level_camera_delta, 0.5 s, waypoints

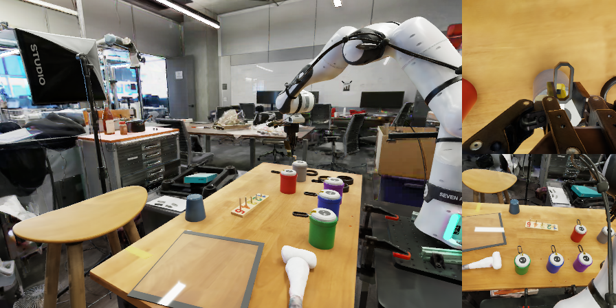R 313 287 1213, 1 100 1, 59 -2 81, 19. Camera 426, 0 23 97, 100 1 0

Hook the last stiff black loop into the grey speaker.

R498504506499500501481
